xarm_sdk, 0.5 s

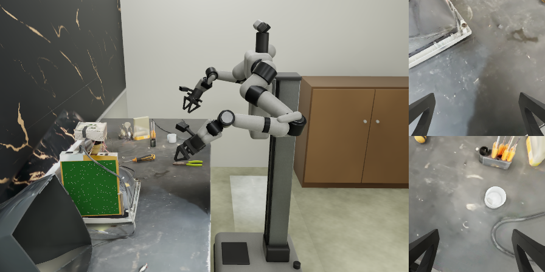R 404 -318 204, 53 25 -81, 42 -91 0, 75. L 389 361 203, 64 -33 -70, -46 -89 1, 89. Base. Camera 284 1878 842, 1 -94 -34, -100 -1 0
right.set_servo_cartesian([404.0, -317.6, 203.5, -179.7, -35.9, 24.4])
right.set_gripper_position(711)
left.set_servo_cartesian([389.4, 361.1, 203.2, 179.3, -45.8, -26.7])
left.set_gripper_position(839)
base.move(0.0, 0.0, 0.0)

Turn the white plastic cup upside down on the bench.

right.set_servo_cartesian([403.9, -317.5, 203.5, -179.7, -35.8, 24.5])
left.set_servo_cartesian([389.4, 361.2, 203.2, 179.4, -45.8, -26.7])
base.move(24.6, -0.7, -0.5)
